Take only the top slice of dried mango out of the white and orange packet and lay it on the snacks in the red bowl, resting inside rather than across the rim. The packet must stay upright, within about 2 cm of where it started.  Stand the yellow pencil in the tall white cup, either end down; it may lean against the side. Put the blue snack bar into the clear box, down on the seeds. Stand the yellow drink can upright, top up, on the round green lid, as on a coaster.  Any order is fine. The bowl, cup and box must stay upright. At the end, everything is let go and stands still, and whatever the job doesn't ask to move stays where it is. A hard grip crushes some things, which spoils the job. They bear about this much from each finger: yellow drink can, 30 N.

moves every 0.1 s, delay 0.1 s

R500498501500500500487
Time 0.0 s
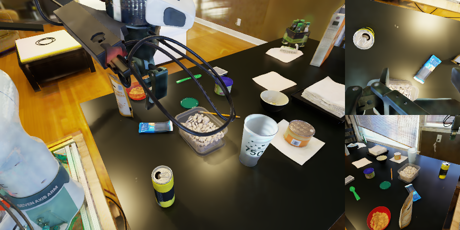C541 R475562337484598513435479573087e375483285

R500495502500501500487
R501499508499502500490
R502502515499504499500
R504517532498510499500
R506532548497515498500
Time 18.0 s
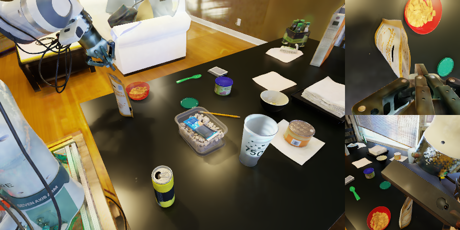C541 R436589422531593522574462556000e387473310

R499519502
R499518503
R498516504502498502500
R498514505502498502500
R497512504
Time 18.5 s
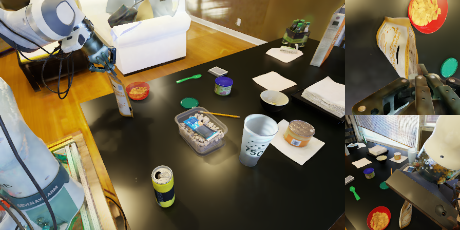C541 R436594421531593522573462557000e388472313

R497510504
R496509502
R495508501
R494507500500499504500
R493506500498499506500
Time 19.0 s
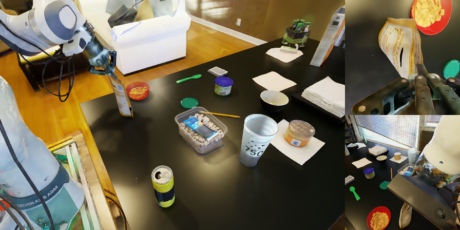C541 R436596421530593521573463557000e390472315

R492506500494499511500
R491507500490499517500
R491508503488499520500
R491510507488498522500
R492512509489498521500
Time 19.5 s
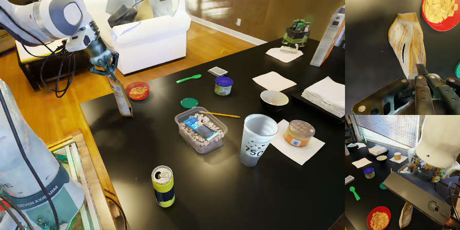C541 R436597418519598510578479558000e395471317

R492513510490497520500
R492512510493497516500
R492510509495498513500
R492507508497498510500
R493505506499498508500
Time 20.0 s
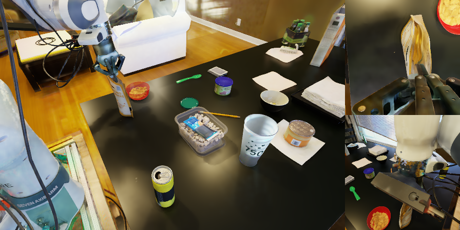C541 R436600420505600500580496560000e404470323

R494503505500498506500
R494502504500498505500
R495501504500498505500
R496501504500498504500
R497501503500499503500
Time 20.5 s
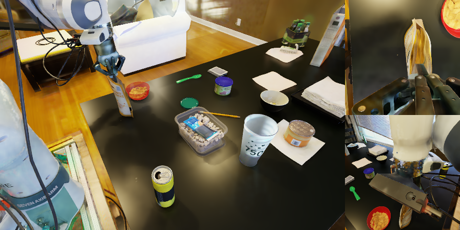C541 R435600420501600500580499561000e406470325

R497502502
R497501501
hold
hold
hold
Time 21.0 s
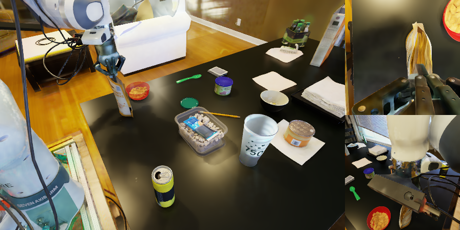C541 R434601421499600500579501561000e408470326

hold
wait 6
R501500499500500499540
R500500499500500499540
R500501498500500499537
R500503498500500499528
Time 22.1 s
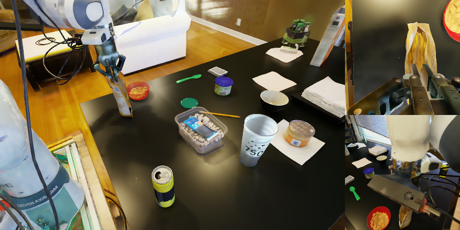C541 R434601421499600500579501561021e408470326

R499506498500500499519
R499509498500500499509
R499513498
R500517498
R500519500
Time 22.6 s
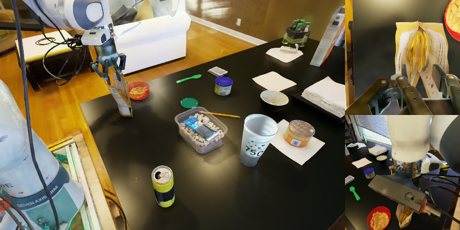C541 R434602420499600499579501561040e408470326

R500521501
R501519501
R501517502
R501513502
R501510502
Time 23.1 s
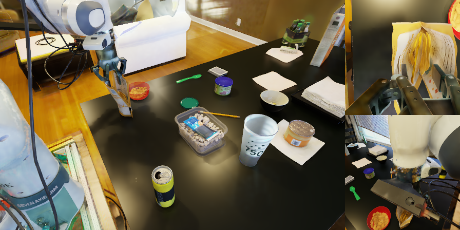C541 R434605420499600499579502561040e410470328

R501509501
R502508501
R502508501
R501507501
R500506500
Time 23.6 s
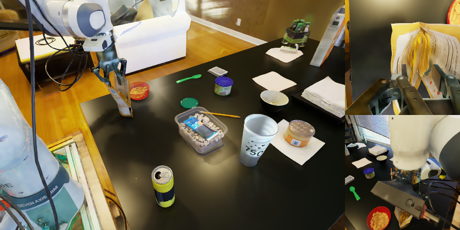C541 R434607421500600500579500561040e411471329

R501503500
hold
hold
R500501498
R500501498
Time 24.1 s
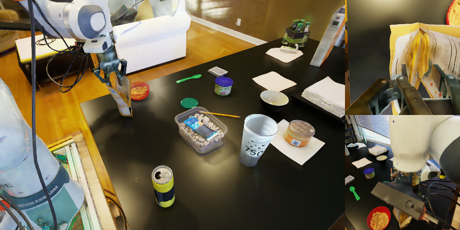C541 R434607421500600500579500561040e411471330

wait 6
R500501499500500501460
R500501499500500501460
R501501500500500501463
R501501501500500501473
R501501501500500501483
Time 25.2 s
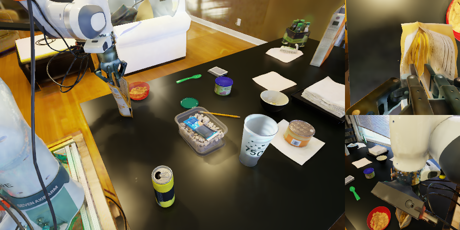C541 R435607421500600500579500561007e411471330

R501501501500500501493
hold
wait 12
R500491502
R500481502
R500466502
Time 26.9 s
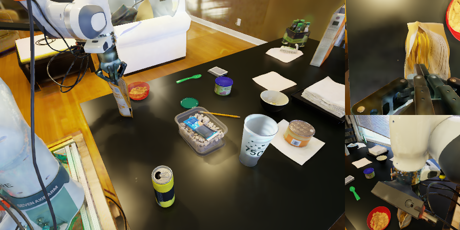C541 R435607421500600500580500560003e411471329

R500451502
R500437504
R499430505502498498497
R497427504503498498497
R495427503503498498497
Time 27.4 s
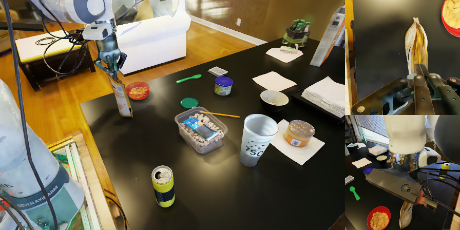C541 R436593421499600498580502560003e405470323

R495428503504496499497
R495429503505495499497
R506430504510486500497
R517430504515478500497
R531441507520471500497
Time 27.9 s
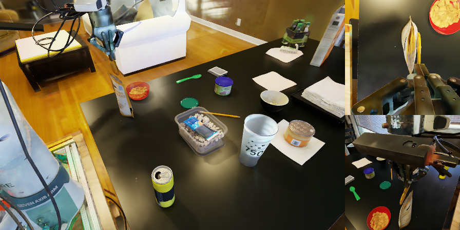C541 R440573422500600504574497568003e398470313

R539451511522467500497
R538473521524465500497
R534492529525464499497
R523510534524465499497
R515520537523465499497
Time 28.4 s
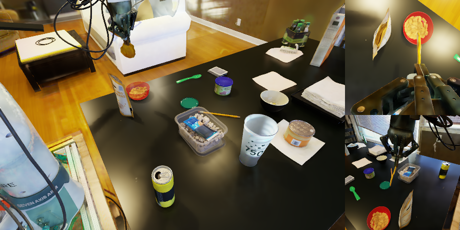C541 R456565427492595530540476588003e401470310

R508524537522467499497
R505524536522468499497
R503523534522469498497
R502522534522470498497
R501521535522470498497
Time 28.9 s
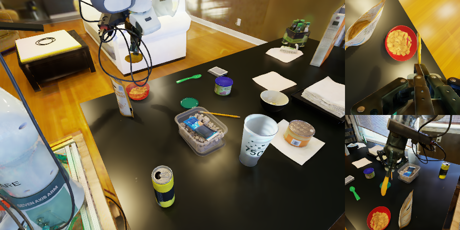C541 R458580435474585546505454589003e414470321

R501522538523470497497
R499525538523468498497
R498529539524467499497
R499531537523468499497
R501532536523470499497
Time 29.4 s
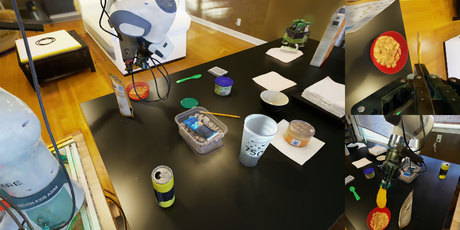C541 R456595442456573552473434570003e426474336

R502531533521474499497
R503529530519477499497
R503524527517481500497
R502519524515484500497
R503510522512489500497
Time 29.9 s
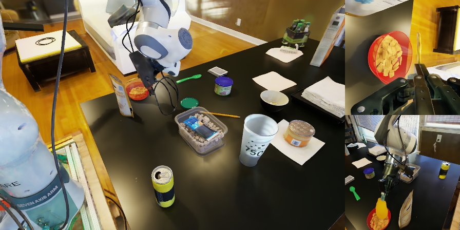C541 R456612446441564549456423547003e438484351

R503503521509494500497
R502493520507497500497
R501486519506498499497
R501482517506499499497
R501481516505499499497
